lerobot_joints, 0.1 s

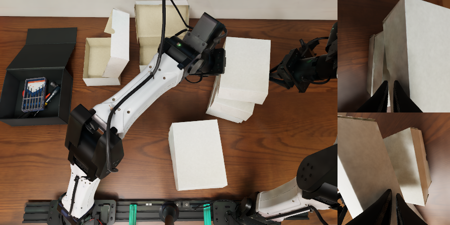R joints -21 104 98 -72 -31 19, 387 -302 216, 32 42 -85, -46 -71 -53, 3. L joints -40 125 117 -43 17 -37, 417 -149 200, 29 -60 -75, -25 -80 54, 5. Camera 66 13 790, 33 -3 -94, 1 -100 3
{"right_j1.pos": -20.5, "right_j2.pos": 104.3, "right_j3.pos": 97.8, "right_j4.pos": -71.8, "right_j5.pos": -31.2, "right_j6.pos": 18.6, "right_grip.pos": 4, "left_j1.pos": -39.8, "left_j2.pos": 125.1, "left_j3.pos": 117.2, "left_j4.pos": -43.3, "left_j5.pos": 16.7, "left_j6.pos": -37.4, "left_grip.pos": 6}

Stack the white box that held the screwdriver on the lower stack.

{"right_j1.pos": -21.6, "right_j2.pos": 105.7, "right_j3.pos": 91.8, "right_j4.pos": -68.6, "right_j5.pos": -31.7, "right_j6.pos": 16.2, "right_grip.pos": 4, "left_j1.pos": -40.9, "left_j2.pos": 126.6, "left_j3.pos": 115.6, "left_j4.pos": -39.2, "left_j5.pos": 14.0, "left_j6.pos": -38.0, "left_grip.pos": 5}
